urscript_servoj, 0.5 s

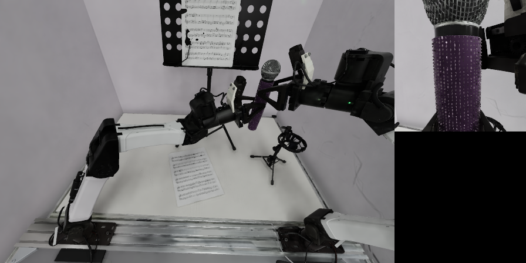R joints 28 61 85 -36 -18 -3, 262 -204 459, 68 71 -21, -72 69 1, 79. L joints -61 124 110 32 16 -5, 275 -192 401, 21 -94 27, -98 -22 0, 37. Camera -178 1 665, 76 1 -65, 3 -100 1
servoj([0.4824, 1.0569, 1.4772, -0.6284, -0.3184, -0.0608]) # right
rq_move(40) # right
servoj([-1.0690, 2.1710, 1.9140, 0.5626, 0.2747, -0.0885]) # left
rq_move(155) # left

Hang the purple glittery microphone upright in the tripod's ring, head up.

servoj([0.5040, 1.0912, 1.4779, -0.5707, -0.2770, -0.0394]) # right
rq_move(255) # right
servoj([-1.0703, 2.1701, 1.9110, 0.5598, 0.2698, -0.0850]) # left
rq_move(255) # left
